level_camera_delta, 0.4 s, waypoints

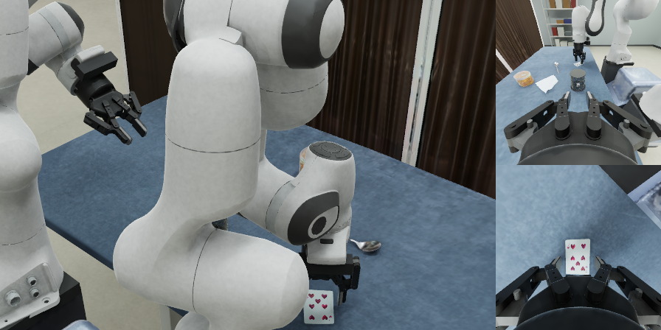R 132 957 955, 0 100 0, -100 0 4, 70. L -245 804 1290, 66 47 -58, -66 0 -75, 34. Camera 982, 0 57 82, 100 0 0

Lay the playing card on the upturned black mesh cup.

R501511500500500500501 L500500500500500500500
